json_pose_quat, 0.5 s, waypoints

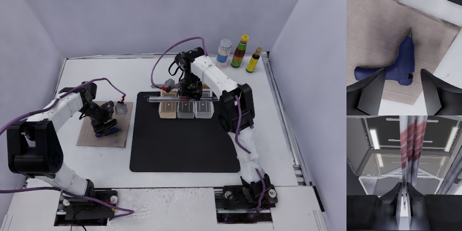R 411 -133 84, -1 2 -100, 100 -4 -1, 6. L 299 269 59, 6 -33 -94, -97 -26 3, 53. Camera -98 -26 857, 48 0 -88, -4 -100 -2
{"right": {"position": [0.411, -0.133, 0.084], "rotation": [0.009, -0.722, -0.692, -0.003], "gripper": 0.006}, "left": {"position": [0.299, 0.269, 0.059], "rotation": [0.114, 0.783, -0.599, 0.128], "gripper": 0.053}}

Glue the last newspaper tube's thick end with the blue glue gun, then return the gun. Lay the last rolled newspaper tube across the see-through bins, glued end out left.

{"right": {"position": [0.412, -0.133, 0.078], "rotation": [0.008, -0.722, -0.692, 0.001], "gripper": 0.003}, "left": {"position": [0.299, 0.270, 0.070], "rotation": [0.109, 0.783, -0.599, 0.130], "gripper": 0.054}}
